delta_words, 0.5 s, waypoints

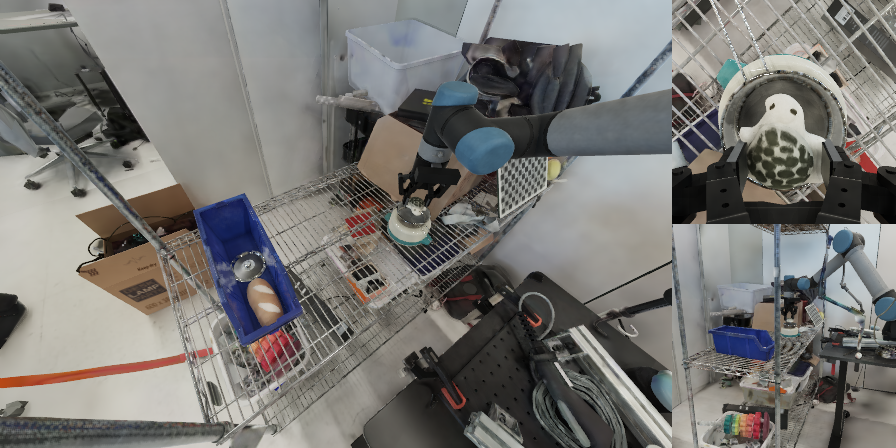R 239 477 492, 1 100 0, -100 1 10, 45. Camera 597, 2 76 65, 100 -2 0

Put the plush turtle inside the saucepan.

R down 7 near 1 tipaway 0 close 40
